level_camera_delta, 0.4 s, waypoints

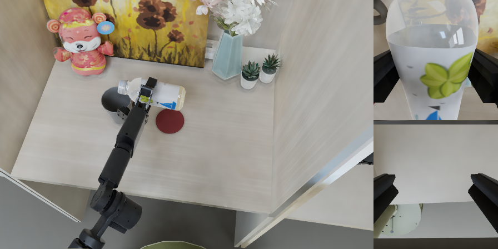R 433 808 272, 0 100 0, 98 0 -18, 78. L -99 789 498, 25 23 94, 20 -96 18, 63. Camera 933, 0 90 45, 100 0 0

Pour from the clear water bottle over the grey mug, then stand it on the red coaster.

R498501499 L531528494524519593494
